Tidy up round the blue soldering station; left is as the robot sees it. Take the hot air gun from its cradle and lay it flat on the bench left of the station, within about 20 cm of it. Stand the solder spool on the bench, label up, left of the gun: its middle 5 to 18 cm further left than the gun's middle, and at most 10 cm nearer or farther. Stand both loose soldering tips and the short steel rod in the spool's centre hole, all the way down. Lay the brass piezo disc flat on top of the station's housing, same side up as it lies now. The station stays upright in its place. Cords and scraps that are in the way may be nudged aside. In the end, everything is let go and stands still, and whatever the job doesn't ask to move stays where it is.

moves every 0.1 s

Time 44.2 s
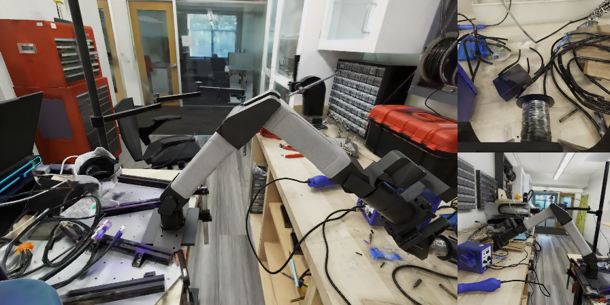C526 R612604343584552484483497401052

R482436509494498489490
R478434516490495491490
R473441531482489496490
R471450544475484501490
R470462556469479506490
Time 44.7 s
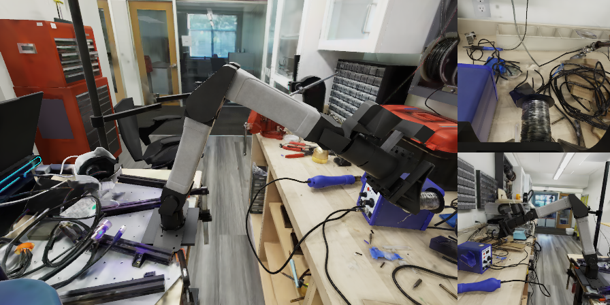C526 R601578351589544486492484402052

R470471558467477509490
R472481552465477511490
R473488544463478511490
R478494539462478512490
R482496539461477512490
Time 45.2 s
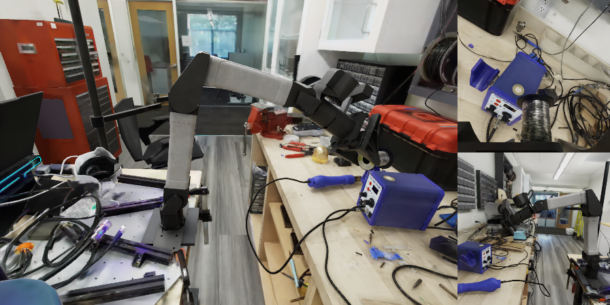C526 R589569374585552498528451418052

R487496539461475512490
R491491540461474510490
R496487540461473507490
R499490541461472507490
R499498541460471509490
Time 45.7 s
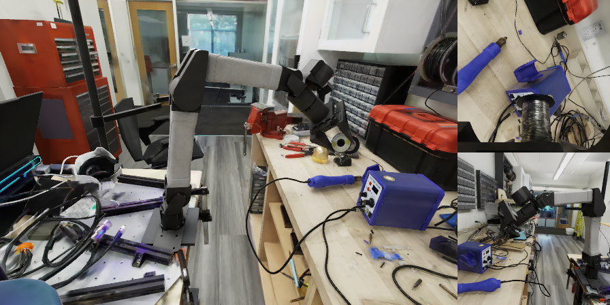C526 R582564391578563504559430459052

R500504542459471510490
R500513543457470511490
R501517545456470512490
R504522547456469512490
R507524549456468512490
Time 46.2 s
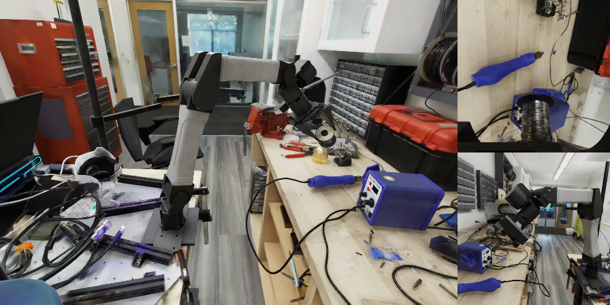C526 R580564408568573503572432512052

R510531551455468511490
R512537552454467512490
R514545553455468512490
R515551553456468512490
R513558541461474511490
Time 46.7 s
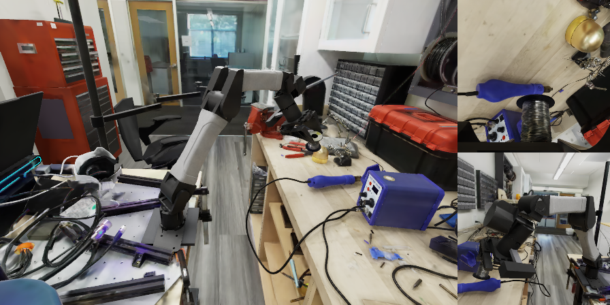C526 R584575432556582493561464570052

R510562529465479511490
R506562514472486510490
R506558506477491508490
R505551502482494506490
R505544502486496504490
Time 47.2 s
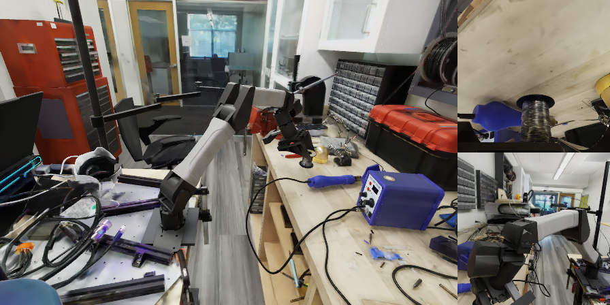C526 R585594437546586480553491584052

R505536503489496502490
R505530503490497501490
R505526503491497501490
R505525503491497500490
R504523502492498500490
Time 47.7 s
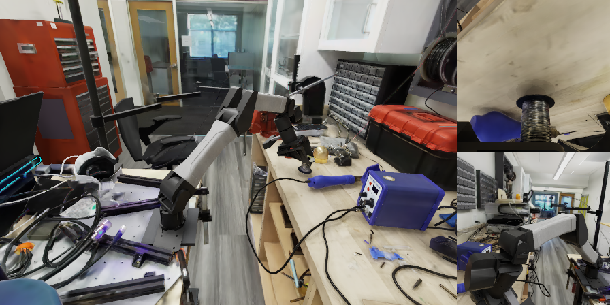C526 R586599437544587478553495585052

R503520502492498500490
R503519502492498500490
R503519502492498500490
R503518501492498500490
R503518501492498499490
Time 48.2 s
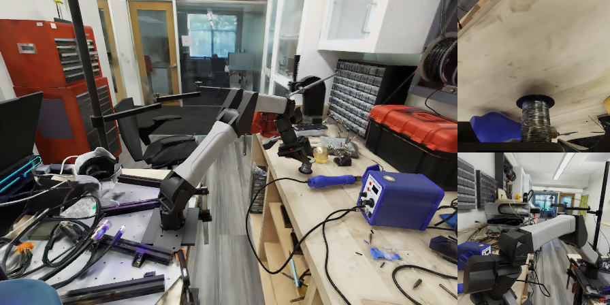C526 R586601437544587476552497585052

R502517501493498500490
R500511502496498500490
R501504502
R501503502
R501503501
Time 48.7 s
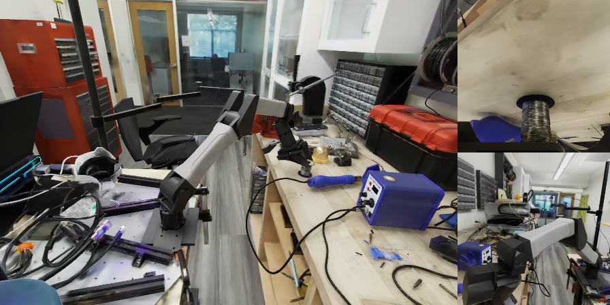C526 R586603438545585472551501586052

R501503501
R501503501
R501503500
R500503500
R499503499
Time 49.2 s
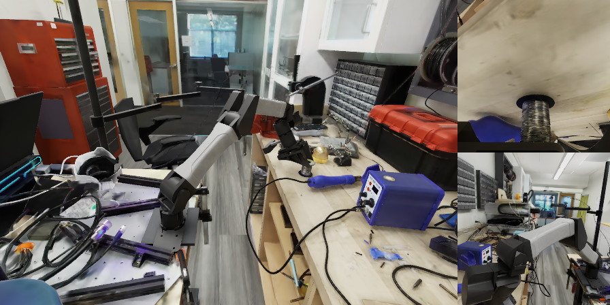C526 R587603438546585473551500586052

R499503499
R499503499
R498503499
R498502499
R498503499
R499503498
R498503499
R498502499
R498502499500500501522
R498503499500500501522
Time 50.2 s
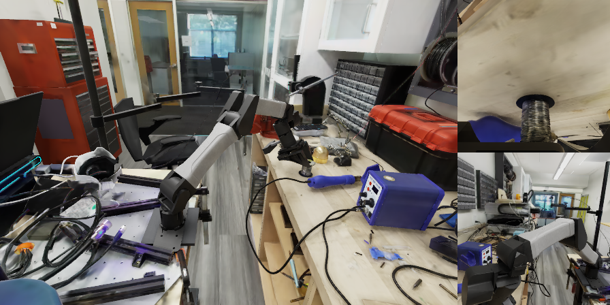C526 R587603438546585473551500586053

R498503499500500501521
hold
R501496501
R501495501
R501496502
R501496502
R501496502
R501496502
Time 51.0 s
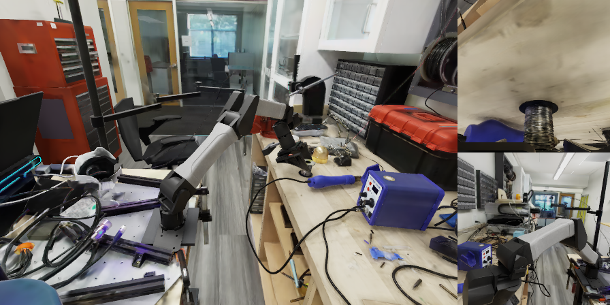C526 R586605438545585472551502586073

R501496502
R501495501
R501495501
R501496501
R501496501
R500497500
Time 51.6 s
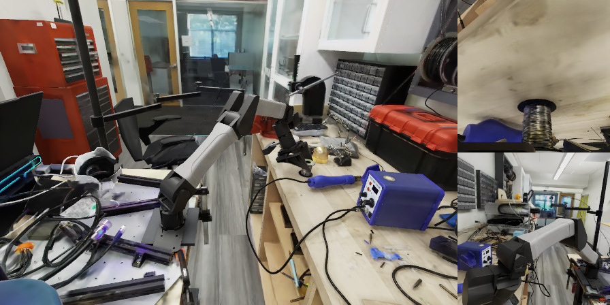C526 R586605438545585473550501586073

R500498500
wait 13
R500487500502500499500
R501476501503500497500
R493459504505499495500
R486446506507498494500
R487455487514507494500
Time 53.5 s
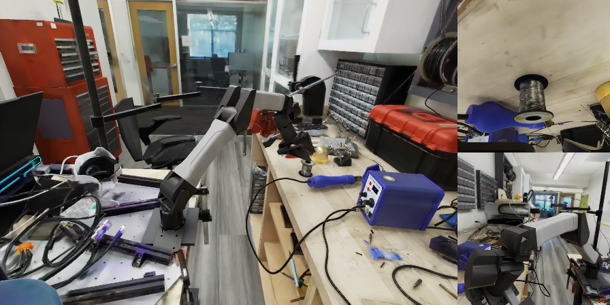C526 R586592438551584479550492586073

R488475469519516496500
R495502453525525498500
R505518445529532498500
R511523441531535497500
R512518445533536494500
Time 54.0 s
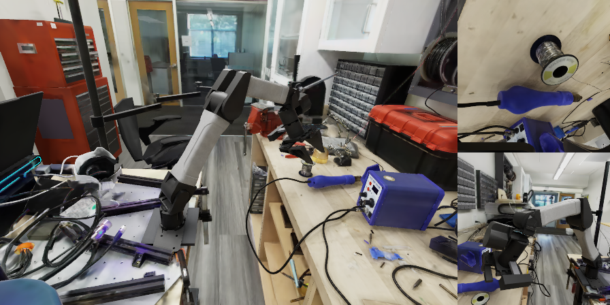C526 R583589417548587487574469560073

R510512450535535492460
R510508453536535490460
R511507453536535489466
R511509452536536488488
R511512452536535488507
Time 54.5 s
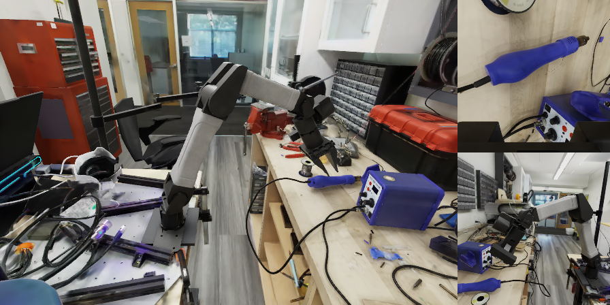C526 R585591394554584497584446504026

R511512452535534488500
R512511452535533488500
R512510452535533487500
R512509452535532486500
R511509452534531486500
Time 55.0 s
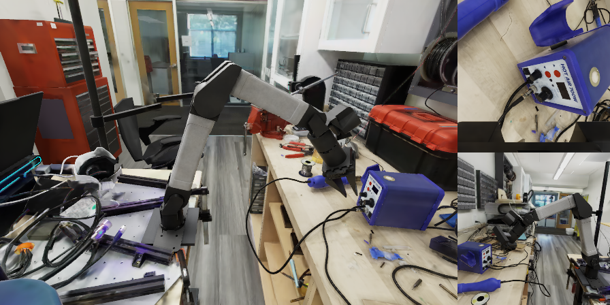C526 R587594370566575501564444447026

R511508453533529486500
R512508453533528485500
R511508452533527484500
R511507452532526484500
R511507452532524484500
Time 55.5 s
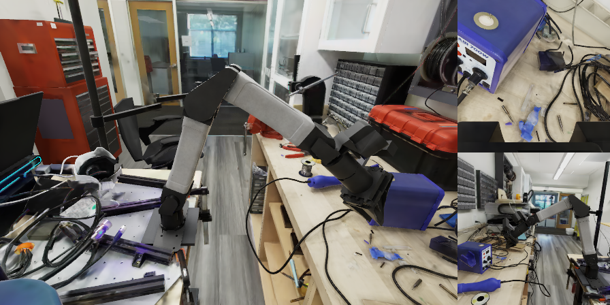C526 R591595348579562498527463411026

R512507452531522483500
R512514456529519485500
R511522460528517488500
R513541472524511494500
R514555482520507500500
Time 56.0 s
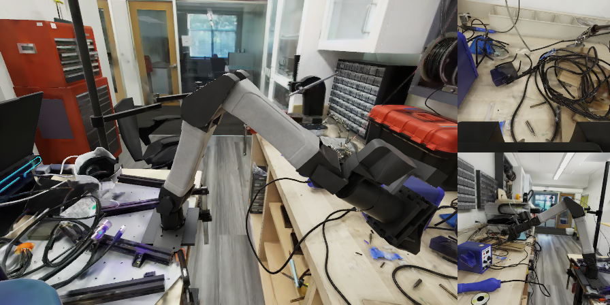C526 R595594329588546493498488401026

R515556493514503503500
R515547498510502504500
R513528501506501501500
R510516500503500499500
R507512500
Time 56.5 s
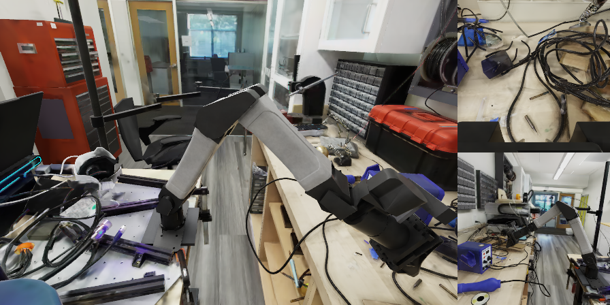C526 R597604328586550495496497400026

R506514501
R505515501
R504516500
R503515500
R501512501
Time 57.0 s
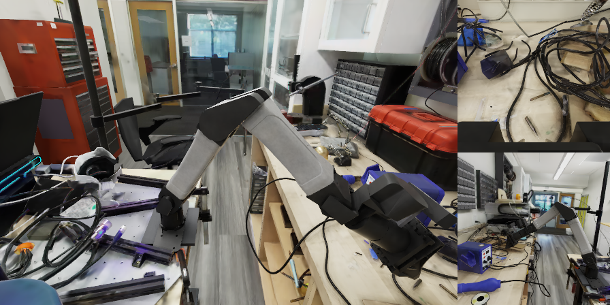C526 R598607328587550496496498400026

R501506501
hold
hold
hold
hold
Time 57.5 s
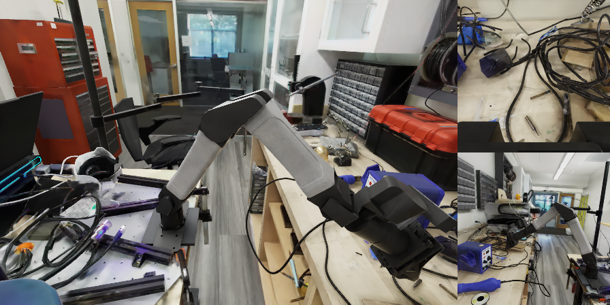C526 R599608328587550496496499400026

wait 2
R502502500
R505503500
R505504500
R505505501
R506506502
R505505502
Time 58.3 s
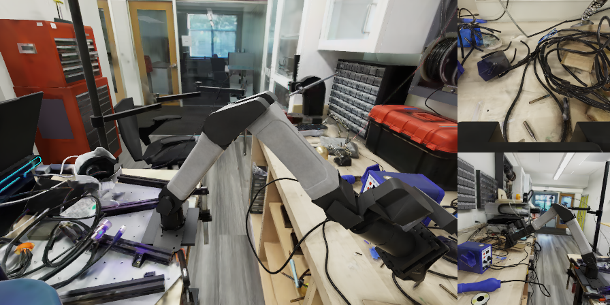C526 R601608328587549496496498400026

R506506502
R505507502
R504507501500500501500
R504507501
R505507501
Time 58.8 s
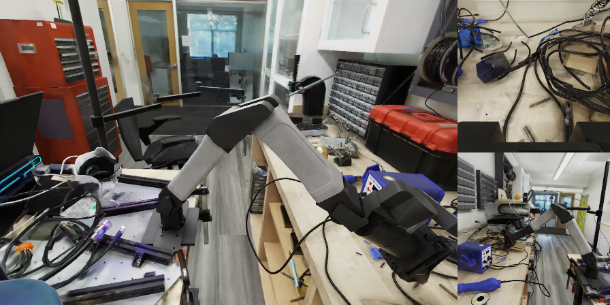C526 R604609328587549496496499400026

R505505501
R506505501500499500500
R506506501
R505506501
R503508502
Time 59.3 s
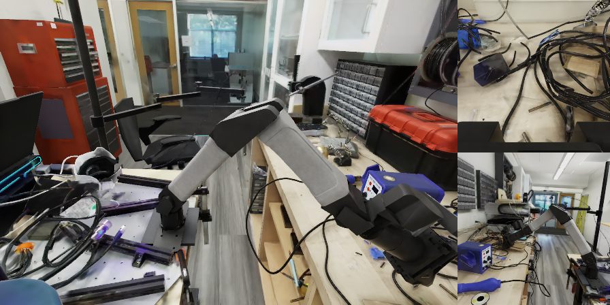C526 R606611327587549496497498400026

R501510502500500502500
R501510502
R501511502500500502500
R500512502500500502500
R500511501500500502500
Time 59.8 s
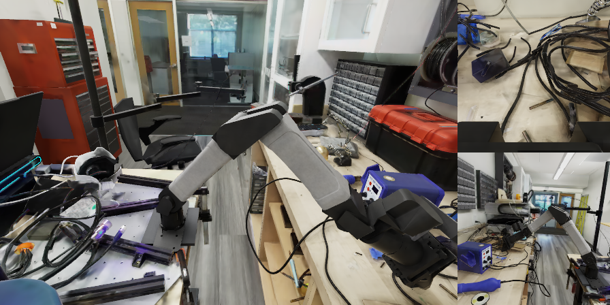C526 R606613327587550497497499400026

R500511501
R500511501500500502500
R501510501
R501510501500500502500
R500509501
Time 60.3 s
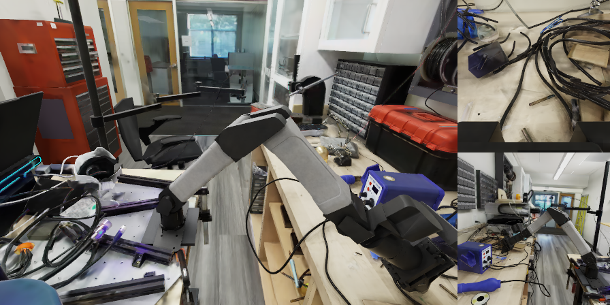C526 R606617327586551497497500400026

R500507501
R499505501
R500504501
R500504501
R500504501
R500504501
R499503501
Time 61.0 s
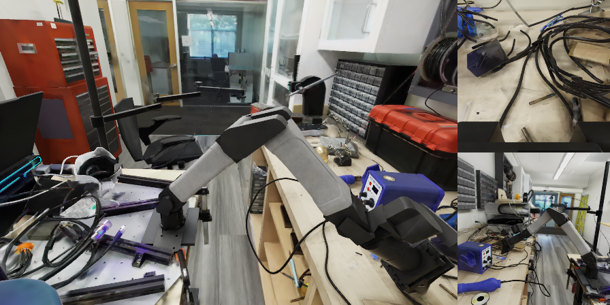C526 R606618328586552497497500400026

R499503501
R499503501
R499503500
R499503500
R499502499
R499502499
R499502500
R499502500
R499502500
R499502500
R499502500
R499502500
R499502500
R499502500
R499502500
R499502500
R499502500
R499502500
R499502500501500501474
R499502500501500501474
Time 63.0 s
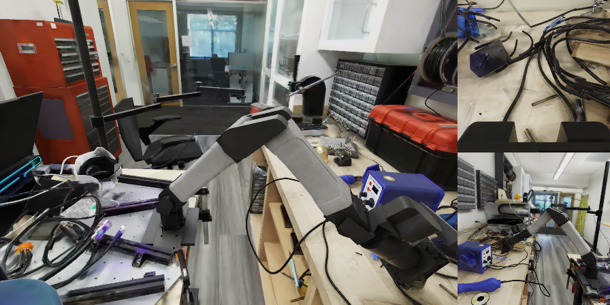C526 R607618328586551498498500400012

R498502499500500501488
R497502498
R497502498
R497502498
R497502498
R498502498
R498502499
R498502500
R498502500
R498502500
R498502500
R498501500
R498501500
R499490500499501499496
R500478499499501497496
R490462502498501496496
R481446504497501494496
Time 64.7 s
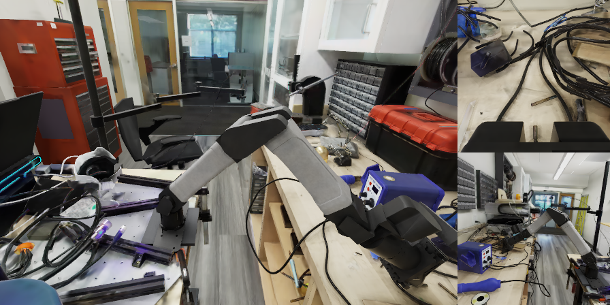C526 R605618329585553499498500400004

R470439522491496497496
R469433536485491498496
R471441549479485501496
R473455563476480505496
R472471567474476509496
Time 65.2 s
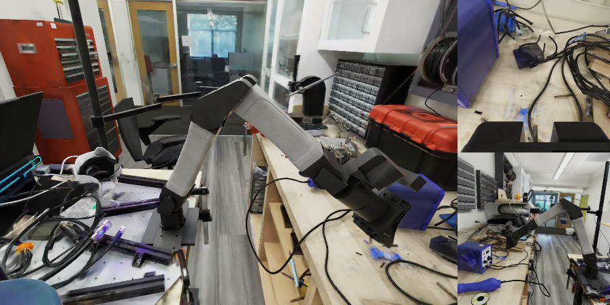C526 R594603341583556500511484402004

R469481562472475511496
R470482555471474511496
R472479552470473510496
R478476550470471508496
R482473550470470507496
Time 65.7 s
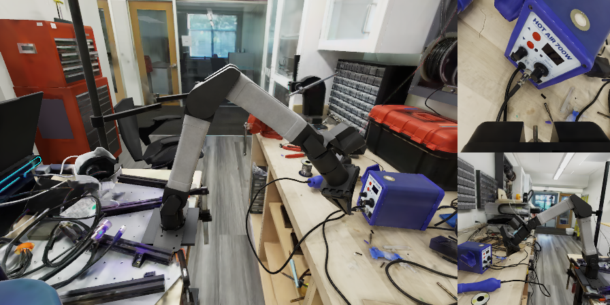C526 R582604368566575507555458428004

R488470549470469505496
R493464548470468502496
R497463548470467501496
R496467548470466502496
R496471548470465504496
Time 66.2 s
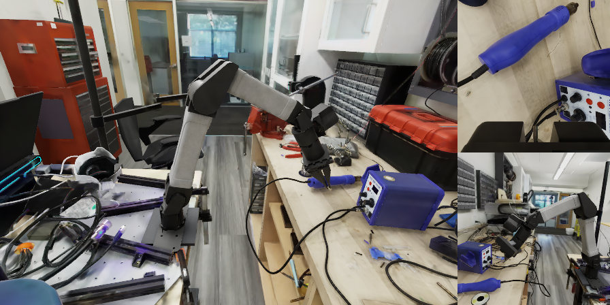C526 R578596388555583505582447479004

R495479548470465505496
R495484549469465506496
R496484551469465506496
R501482554470465504496
R504480556471465502496
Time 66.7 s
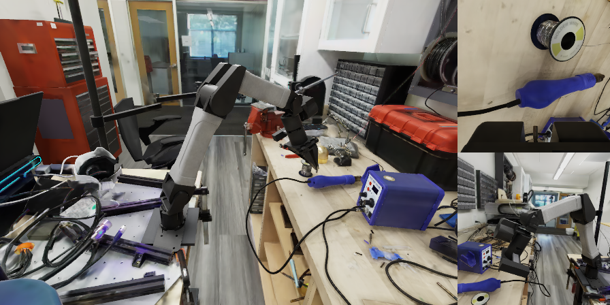C526 R577593408546589496584458533004

R508479557472465501496
R510479558472466500496
R512480556474469498496
R511481553476471497496
R508494540480478499496
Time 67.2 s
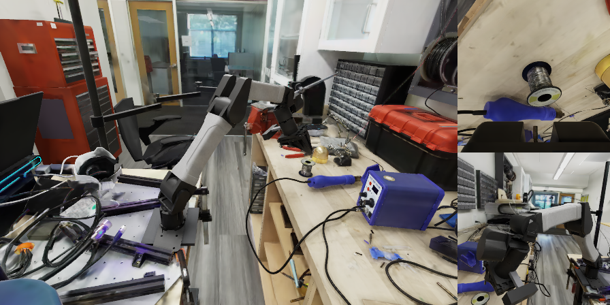C526 R583589432547587486560480578004

R507506529483483501496
R504514514488490502496
R503517506492495503496
R502505504498498500496
R503494506502499497496
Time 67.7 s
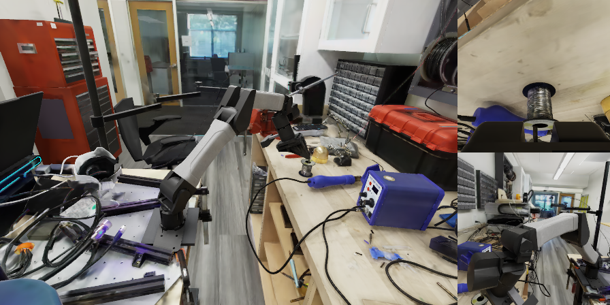C526 R584597438544586476548500588004

R503490507504500497496
R503490507504500497496
R503489507505500497496
R504489508505500496496
R504490508505500496496
R504490508505500496496
R504491507505500496496
